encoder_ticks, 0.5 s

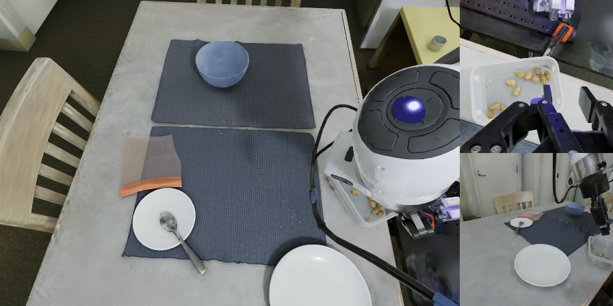R joints 15 -3 8 -146 5 115 1, 276 142 150, -48 -11 -87, -29 96 3, 35. Camera 560 297 595, 4 -46 -89, -100 -7 0
2222,2019,2140,388,2110,3352,2064,35

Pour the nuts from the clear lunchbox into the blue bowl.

2247,2184,2155,493,2058,3312,2083,35
